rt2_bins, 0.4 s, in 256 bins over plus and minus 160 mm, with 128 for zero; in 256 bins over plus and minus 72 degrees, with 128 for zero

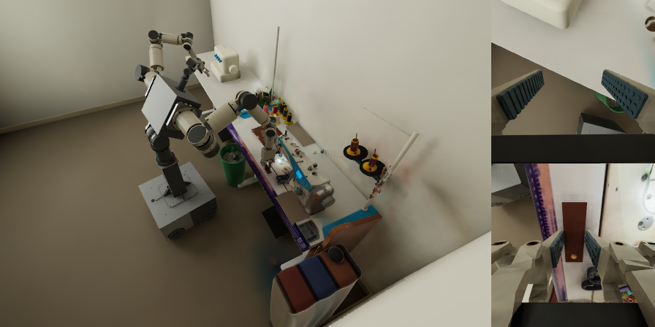R 530 -535 38, 0 0 -100, 97 -23 0, 30. L 639 471 208, 41 11 -91, 26 -97 0, 76. Base. Head -46 47. Camera -161 -1273 1254, 37 53 -76, 82 -57 0

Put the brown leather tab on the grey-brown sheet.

0 142 208 138 128 128 122 172 128 128 128 128 128 128 0 128 128 128 128 128
